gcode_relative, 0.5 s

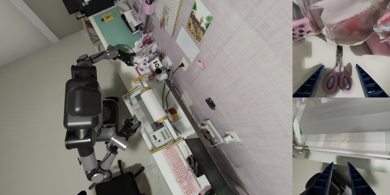R 285 -96 203, 34 55 -76, 54 -78 -33, 33. L 283 532 27, 61 0 -79, 4 -100 3, 71. Camera 379 -209 1426, 1 24 -97, 100 -6 0

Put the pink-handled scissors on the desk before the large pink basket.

T1 G91 G1 X0.0 Y0.0 Z0.0 A0.0 B0.0 C0.0 S32.2
T2 G91 G1 X2.4 Y3.7 Z-9.0 A1.6 B-3.0 C-2.3 S70.7
